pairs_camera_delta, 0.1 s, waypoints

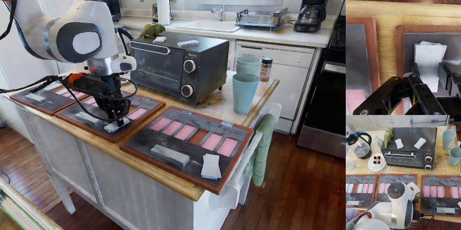R -183 20 698, 4 85 53, -84 -25 47, 34. Camera 410, -3 -85 -52

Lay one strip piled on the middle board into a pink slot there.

position x=-1 y=-7 z=-4 rotation rx=-0.1 ry=+0.2 rz=+0.3 grip=-34
